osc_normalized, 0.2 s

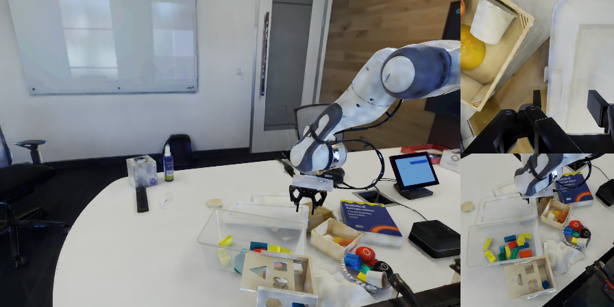R 658 44 93, 0 -1 -100, 56 83 -1, 53. Camera -141 615 676, 89 -29 -36, -30 -95 3

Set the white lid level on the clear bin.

[0.001, -0.003, -0.055, 0.000, 0.000, 0.000, -0.24]
